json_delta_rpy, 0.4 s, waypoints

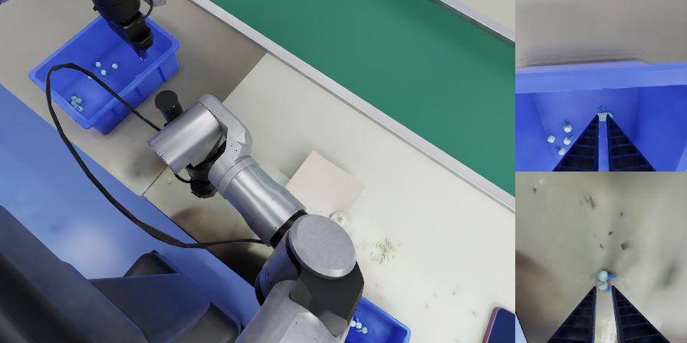R 302 19 23, 0 0 -100, 100 9 0, 22. L 431 381 58, 1 0 -100, -10 -99 0, 11. Camera 196 -163 772, 23 17 -96, 61 -79 0

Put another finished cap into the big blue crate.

{"right": {"position": {"x": -0.4, "y": -0.7, "z": -10.0}, "rotation": {"roll": -0.2, "pitch": 0.2, "yaw": -0.2}, "grip": 0.20}, "left": {"position": {"x": -1.4, "y": 3.0, "z": -31.4}, "rotation": {"roll": 0.2, "pitch": 0.2, "yaw": 0.6}, "grip": 0.06}}
